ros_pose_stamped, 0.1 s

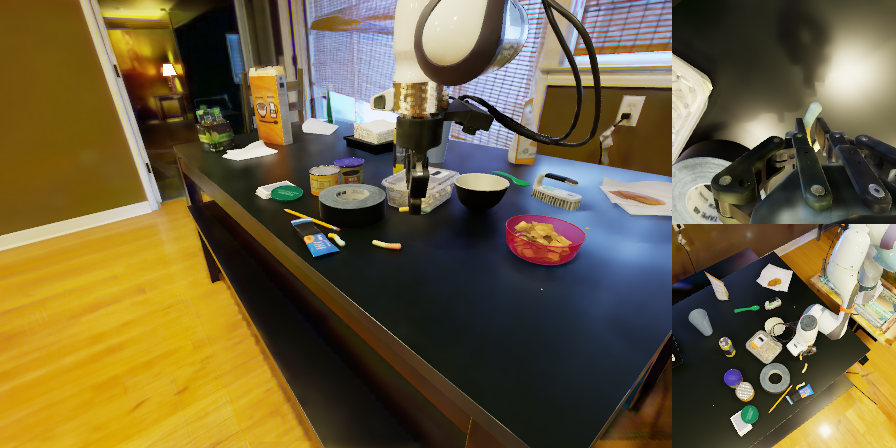R 522 60 74, -1 -1 -100, -70 72 0, 17. Camera 170 510 324, 72 -54 -45, -62 -78 -6
pose: {position: {x: 0.5220, y: 0.0600, z: 0.0743}, orientation: {x: 0.377, y: -0.926, z: 0.002, w: 0.003}}
gripper: {position: 0.0168}

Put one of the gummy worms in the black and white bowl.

pose: {position: {x: 0.5238, y: 0.0598, z: 0.0732}, orientation: {x: 0.380, y: -0.925, z: 0.001, w: 0.003}}
gripper: {position: 0.0000}
